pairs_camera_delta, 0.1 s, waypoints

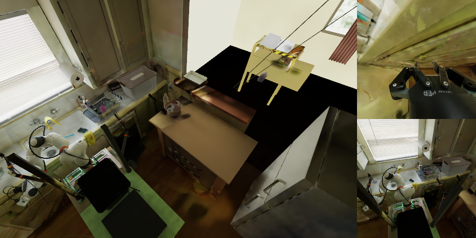R -1548 790 1627, -77 42 49, 50 -8 86, 50. Camera 1649, 0 -64 -77

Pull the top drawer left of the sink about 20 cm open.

position x=+1 y=-2 z=+0 rotation rx=+0.0 ry=+0.2 rz=+0.1 grip=-1
